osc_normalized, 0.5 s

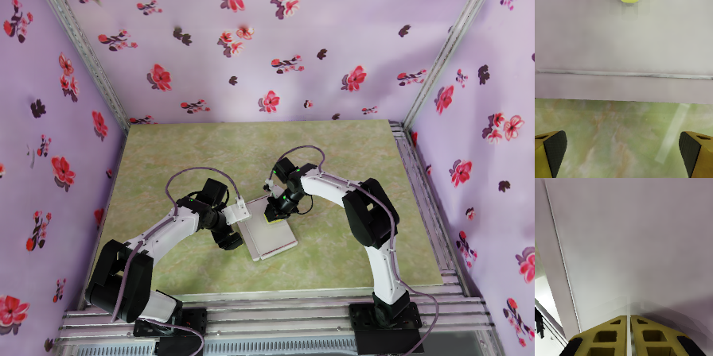R 302 16 41, -22 52 -82, 32 -76 -57, 0. L 255 133 81, 16 -39 -91, -91 -41 1, 79. Camera -150 43 986, 55 -2 -84, -3 -100 1

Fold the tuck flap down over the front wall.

[0.000, 0.000, -0.001, 0.000, 0.000, 0.000, 1.00, 0.000, -0.003, 0.001, -0.003, 0.001, -0.003, -0.73]
